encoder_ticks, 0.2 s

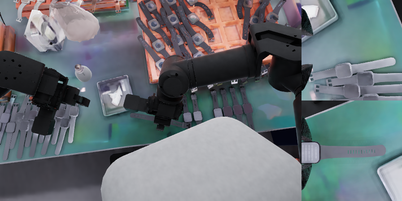R joints -82 -19 107 -104 -120 64 -45, 271 -31 74, 1 0 -100, 94 -35 1, 38. L joints -86 63 -99 -104 -51 -61 -48, 374 276 135, 7 0 -100, 39 92 3, 46. Camera 150 30 886, 25 -3 -97, -14 -99 0
1117,1828,3265,868,678,2774,1535,38,1074,2766,922,863,1473,1353,1500,46

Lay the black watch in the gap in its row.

1117,1810,3259,835,762,2818,1604,20,1074,2766,922,863,1473,1353,1500,46
